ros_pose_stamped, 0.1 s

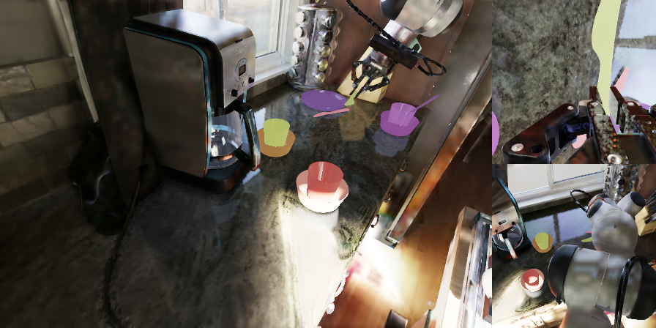R 521 -330 122, 31 18 -93, 92 21 35, 15. Camera 263 537 442, 51 -61 -61, -75 -66 2
pose: {position: {x: 0.5205, y: -0.3296, z: 0.1218}, orientation: {x: 0.607, y: 0.773, z: 0.169, w: 0.071}}
gripper: {position: 0.0149}

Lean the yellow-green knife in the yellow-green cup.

pose: {position: {x: 0.5324, y: -0.2892, z: 0.1403}, orientation: {x: 0.508, y: 0.829, z: 0.203, w: 0.118}}
gripper: {position: 0.0000}
